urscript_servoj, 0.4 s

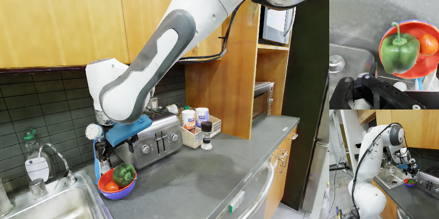R joints 12 18 12 -115 -22 139 34, 589 229 135, 18 -11 -98, -6 99 -12, 86. Camera 106 415 438, 74 -62 -26, -66 -75 -7
servoj([0.2082, 0.3216, 0.2173, -2.0076, -0.3783, 2.4177, 0.5949])
rq_move(0)

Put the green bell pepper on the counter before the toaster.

servoj([0.2363, 0.3743, 0.1880, -1.9792, -0.4440, 2.4606, 0.6602])
